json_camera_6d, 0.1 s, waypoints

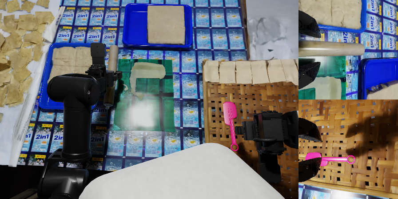R 347 107 720, 24 13 96, -97 6 23, 36. L -170 -119 897, 2 -29 96, 100 4 -1, 55. Camera 871, 0 -32 -95
{"right": {"position": [0.347, 0.107, 0.720], "rotation": [0.026, 0.989, -0.145, -0.971, 0.060, 0.233], "gripper": 0.036}, "left": {"position": [-0.170, -0.119, 0.897], "rotation": [0.030, -0.958, -0.287, 0.999, 0.036, -0.014], "gripper": 0.055}}

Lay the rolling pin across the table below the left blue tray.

{"right": {"position": [0.347, 0.107, 0.720], "rotation": [0.028, 0.989, -0.147, -0.971, 0.062, 0.232], "gripper": 0.036}, "left": {"position": [-0.169, -0.117, 0.902], "rotation": [0.035, -0.956, -0.292, 0.999, 0.040, -0.013], "gripper": 0.055}}
